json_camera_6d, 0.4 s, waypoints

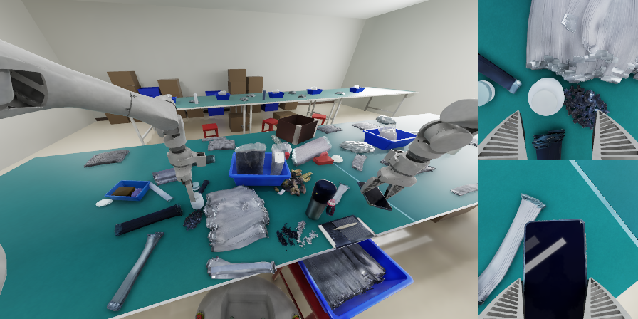R 642 161 636, 10 71 70, 93 19 -32, 78. L -231 158 652, 1 82 57, 37 53 -77, 91. Base. Camera 628, -1 -82 -57
{"right": {"position": [0.642, 0.161, 0.636], "rotation": [0.365, -0.679, 0.637, 0.926, 0.193, -0.324], "gripper": 0.078}, "left": {"position": [-0.231, 0.158, 0.652], "rotation": [0.930, -0.217, 0.296, 0.367, 0.527, -0.767], "gripper": 0.091}, "base": [0.000, 0.000, 0.000]}

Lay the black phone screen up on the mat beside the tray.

{"right": {"position": [0.688, 0.215, 0.667], "rotation": [0.612, -0.630, 0.478, 0.774, 0.352, -0.527], "gripper": 0.069}, "left": {"position": [-0.230, 0.158, 0.652], "rotation": [0.932, -0.214, 0.293, 0.363, 0.528, -0.768], "gripper": 0.092}, "base": [0.000, 0.000, 0.001]}
